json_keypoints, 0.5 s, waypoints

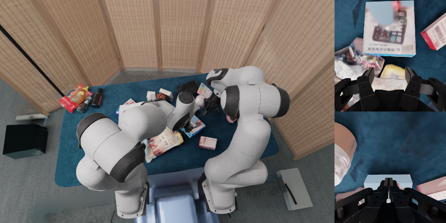R 431 -229 74, -32 46 -83, -80 -60 -2, 1. L 309 -65 136, 4 -1 -100, -80 -60 -2, 56. Camera -165 31 1162, 49 -1 -87, -4 -100 -2
{"right": {"points": [469.7, -284.4, 173.7, 439.4, -222.8, 74.7, 422.3, -235.6, 74.3]}, "left": {"points": [304.7, -63.2, 256.3, 278.7, -87.5, 135.5, 339.6, -41.6, 137.3]}}

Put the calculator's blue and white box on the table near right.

{"right": {"points": [463.9, -275.0, 148.9, 432.6, -214.1, 49.8, 416.2, -225.9, 49.8]}, "left": {"points": [311.8, -59.3, 227.0, 283.2, -84.6, 107.0, 345.3, -40.5, 107.2]}}
